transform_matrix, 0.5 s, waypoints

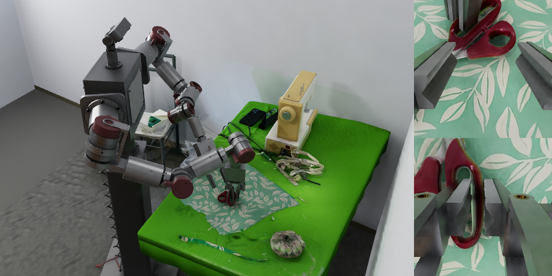R 465 -159 33, 1 21 -98, 100 -4 0, 12. L 398 -128 64, 44 -50 -75, -75 -66 0, 54. Camera 490 -1560 1284, -9 82 -56, 99 10 0
right matrix: 0.043 0.999 0.009 0.465 0.976 -0.043 0.214 -0.159 0.214 -0.001 -0.977 0.033; gripper: 0.012
left matrix: 0.499 -0.749 0.437 0.398 -0.561 -0.663 -0.496 -0.128 0.661 0.002 -0.751 0.064; gripper: 0.054

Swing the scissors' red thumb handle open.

right matrix: 0.043 0.999 0.009 0.465 0.976 -0.044 0.214 -0.159 0.214 -0.001 -0.977 0.033; gripper: 0.000
left matrix: 0.490 -0.753 0.439 0.388 -0.563 -0.657 -0.501 -0.166 0.666 -0.001 -0.746 0.066; gripper: 0.053
